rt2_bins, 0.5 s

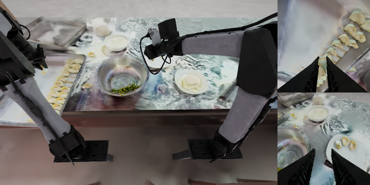R 478 -18 131, 65 43 -63, 53 -85 -2, 42. L 384 535 105, 8 5 -100, 43 -90 -1, 19. Camera -59 51 541, 54 -2 -84, -2 -100 1

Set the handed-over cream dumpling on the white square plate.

0 92 160 131 135 117 147 139 115 92 138 124 132 151 204
